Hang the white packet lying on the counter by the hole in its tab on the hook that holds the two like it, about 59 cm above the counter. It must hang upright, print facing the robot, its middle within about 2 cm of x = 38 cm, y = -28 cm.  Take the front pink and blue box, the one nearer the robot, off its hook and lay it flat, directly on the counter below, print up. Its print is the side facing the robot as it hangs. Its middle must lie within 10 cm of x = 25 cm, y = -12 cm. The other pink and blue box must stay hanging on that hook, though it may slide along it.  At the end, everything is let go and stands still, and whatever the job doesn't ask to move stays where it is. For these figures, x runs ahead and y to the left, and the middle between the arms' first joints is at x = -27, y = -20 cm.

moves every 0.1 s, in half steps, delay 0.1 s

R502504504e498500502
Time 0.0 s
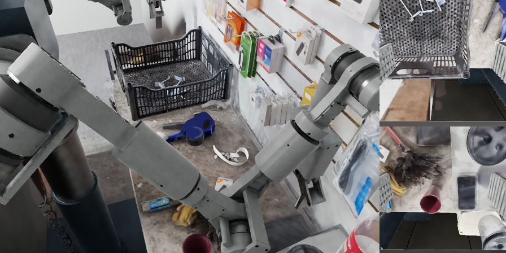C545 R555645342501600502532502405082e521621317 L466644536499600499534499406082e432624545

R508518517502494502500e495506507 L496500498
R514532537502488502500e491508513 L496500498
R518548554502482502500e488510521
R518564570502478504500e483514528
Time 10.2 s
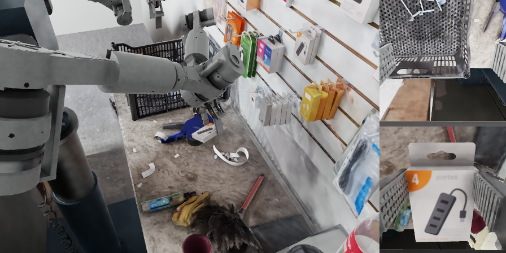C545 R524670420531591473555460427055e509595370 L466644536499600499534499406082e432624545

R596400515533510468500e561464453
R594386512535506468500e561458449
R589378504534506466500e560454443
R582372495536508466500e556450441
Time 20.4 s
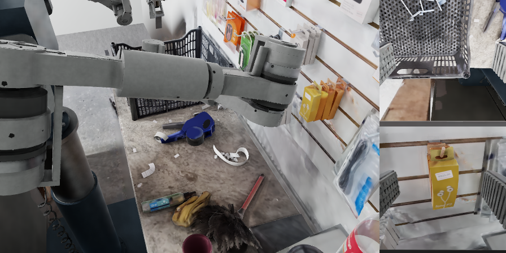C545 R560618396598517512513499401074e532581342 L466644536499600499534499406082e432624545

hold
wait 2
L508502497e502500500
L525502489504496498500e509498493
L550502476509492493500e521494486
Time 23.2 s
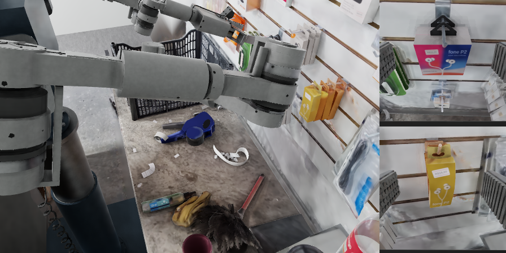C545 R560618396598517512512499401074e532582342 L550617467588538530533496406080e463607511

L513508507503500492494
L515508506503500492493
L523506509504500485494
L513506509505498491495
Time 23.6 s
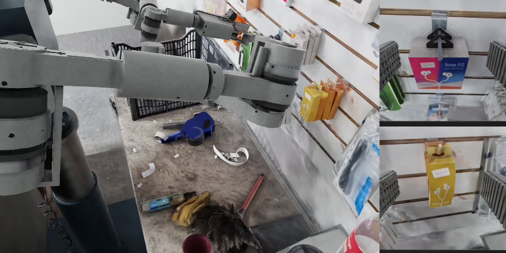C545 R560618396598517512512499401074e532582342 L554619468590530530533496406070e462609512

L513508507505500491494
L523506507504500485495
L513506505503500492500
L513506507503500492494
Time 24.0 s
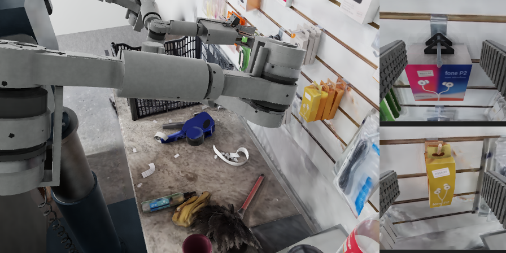C545 R560618396598517512512499401074e532582342 L557620470592523532533497406064e461610513

L521506508504500485495
L513506507503500492500
L515506506503500492500
L523506507505498487500
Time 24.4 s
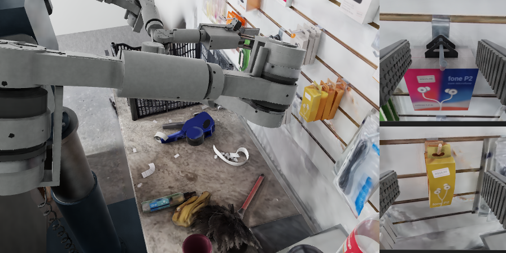C545 R560618396598517512512499401074e532582342 L561619471594514531532495405059e460611514

L513508507505498493500
L513506507e504490504
L521506508e507488505
L525504509
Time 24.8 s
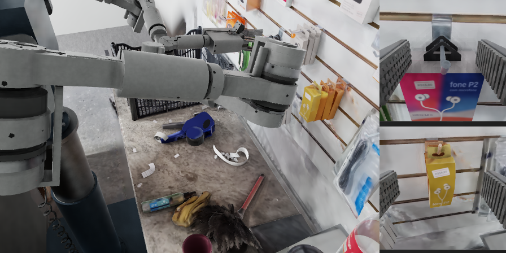C545 R560618396598517512512499401074e532582342 L564623472594511532533497405059e460611513

L525504511
L515502506500500500495
L502500502500500500495
L500500500500500500493
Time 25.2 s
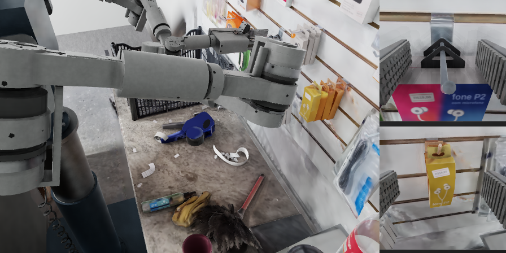C545 R560618396598517512512499401074e532582342 L568623474594511533533497406055e460610514

L500500500500500500493
L500500500500500500493
L500502500500500500493
L500500500500500500493
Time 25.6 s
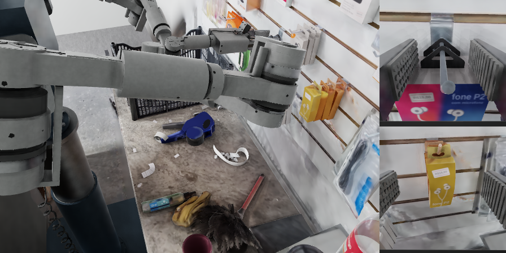C545 R560618396598517512512499401074e532582342 L568623474594511533533497406046e460610514

L500500500500500500493
L500500500500500500493
L500500500500500500493
L500500500500500500493
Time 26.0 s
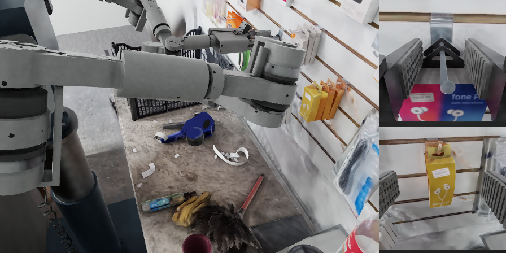C545 R560618396598517512512499401074e532582342 L568623474594511533533497406033e460610514

L500500500500500500493
L500500500500500500493
L500500500500500500495
L500500500500500500493
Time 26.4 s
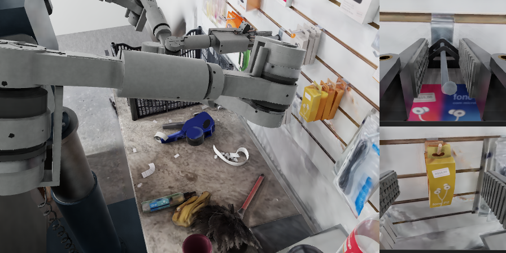C545 R560618396598517512512499401074e532582342 L567623474594511533533497406027e460610514

L500500500500500500495
L500500500500500500495
L492498497500500500507
L481496492
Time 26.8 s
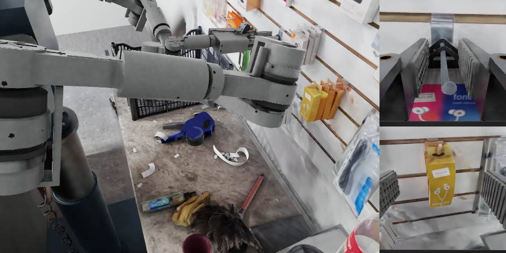C545 R560618396598517512512499401074e532582342 L567622473594511532533497406027e460610514

L479498490
L481500490
L479500490
L479500490
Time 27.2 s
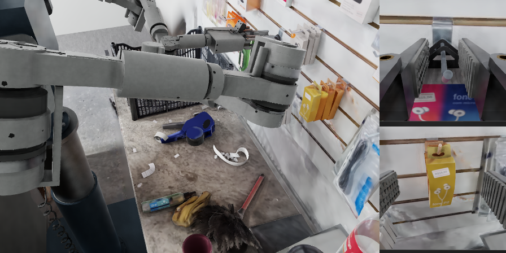C545 R560618396598517512512499401074e532582342 L562621472594510533533497406027e460611514

L479500492
L479498490
L479500490
L479500492
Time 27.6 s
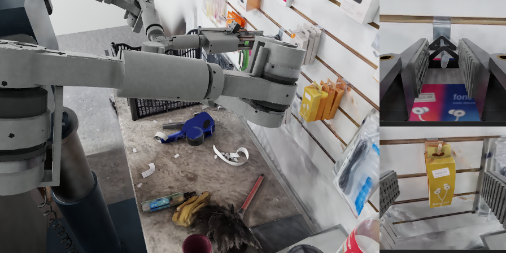C545 R560618396598517512512499401074e532582342 L558621470594510533533496406027e459612513

L487500495
L491494495
L487486495
L485484494
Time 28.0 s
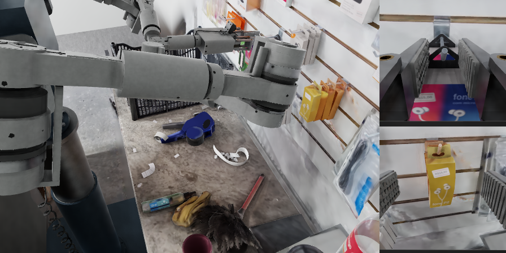C545 R560618396598517512512499401074e532582342 L555620469594511533533497406027e459612513

L485484494
L483484494
L483486494
L483486492
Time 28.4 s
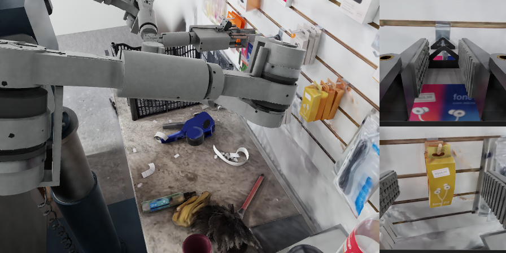C545 R560618396598517512512499401074e532582342 L552618468594511533533497406027e459612512

L481486492
L489492495
Le506492501
Le504492504
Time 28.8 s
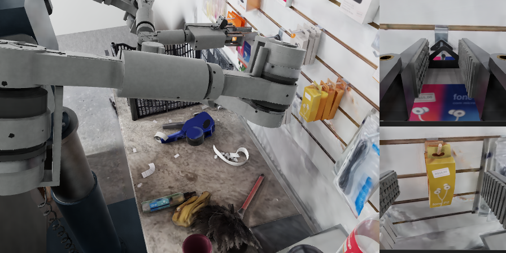C545 R560618396598517512512499401074e532582342 L549616467594511533533497406027e460612512

hold
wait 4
L500502500e500500500
L502506496502502504500e500500500
L503514492507504507500e502498500
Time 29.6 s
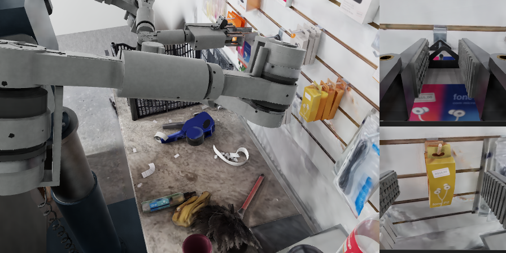C545 R560618396598517512512499401074e532582342 L549616467594512532533498406027e460611512

L503520488511504509500e502498498
L504524485515506510500e502498496
L504532479520510514500e504496498
L503540477522510518500e504496496
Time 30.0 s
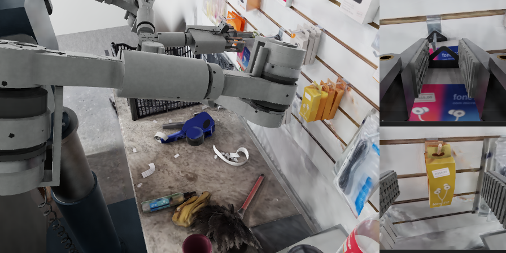C545 R560618396598517512512499401074e532582342 L550622463594516529527511405027e460611511

L503544475526512519500e505496493
L501550474529514521500e505494493
L499556472531516525500e505494491
L499560470533516524500e505494491
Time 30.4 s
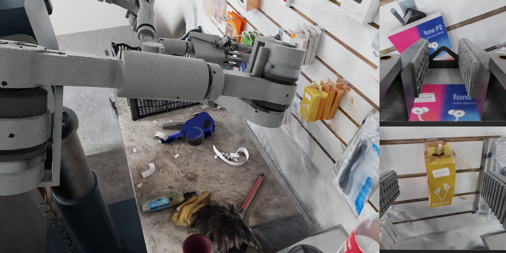C545 R560618396598517512512499401074e532582342 L550634457593528524511539409027e462609510

L495564470533518524500e507494489
L491570471535522528500e505492493
L489574473540524530500e507492491
L487576475540524530500e507492489
